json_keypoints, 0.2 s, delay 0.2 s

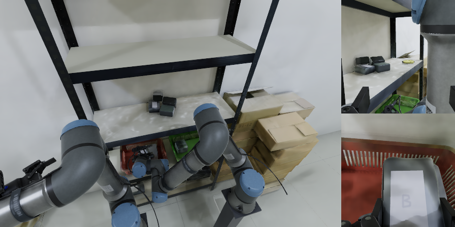R 440 178 -259, 77 -15 -61, -8 -99 15, 64. L 161 511 149, 41 -91 7, -91 -41 0, 88. Camera -303 205 729, 73 -21 -65, -27 -96 1
{"right": {"points": [346.8, 197.1, -185.5, 443.0, 220.0, -265.5, 436.4, 137.0, -252.9]}, "left": {"points": [112.0, 620.2, 140.2, 111.8, 489.0, 149.0, 210.0, 532.9, 148.5]}}

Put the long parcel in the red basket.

{"right": {"points": [443.9, 234.9, -237.0, 522.8, 251.9, -328.6, 520.5, 207.1, -327.9]}, "left": {"points": [111.9, 620.2, 139.9, 111.8, 489.0, 148.9, 210.0, 533.0, 148.4]}}
